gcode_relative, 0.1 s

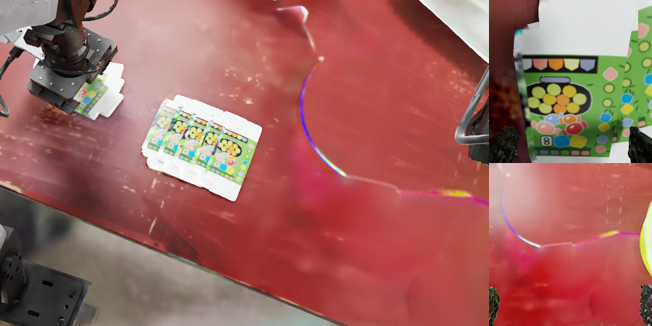R 274 -266 311, 47 0 -88, 2 -100 1, 94. L 299 244 23, 4 1 -100, 99 -17 4, 75. Camera -1 -2 705, 37 -3 -93, 30 -94 15

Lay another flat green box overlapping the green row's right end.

T2 G91 G1 X0.0 Y0.0 Z0.0 A0.0 B0.0 C0.0 S75.4
